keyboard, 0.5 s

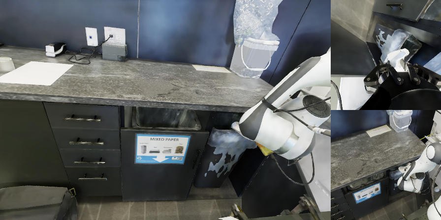R 464 432 560, 15 78 60, -49 -47 73, 44. Camera 344, 7 54 84, 99 -12 0

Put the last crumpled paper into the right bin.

> d10 f23 w51 i7 q7 l1 x39
